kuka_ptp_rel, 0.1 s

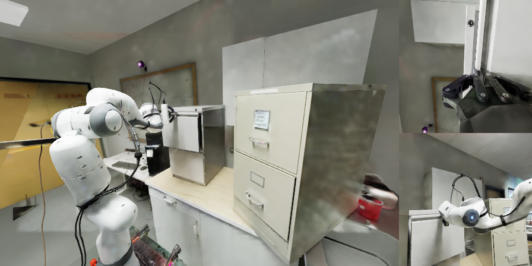R joints 8 -11 14 -113 -107 148 22, 653 208 641, 99 -14 -1, -1 -2 -100, 13. Camera -176 -552 734, 81 54 -23, 54 -84 -5

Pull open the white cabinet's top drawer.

PTP_REL {A1 0.38, A2 -2.25, A3 0.24, A4 -2.25, A5 0.84, A6 -0.25, A7 -0.10}
GRIP(0.0)
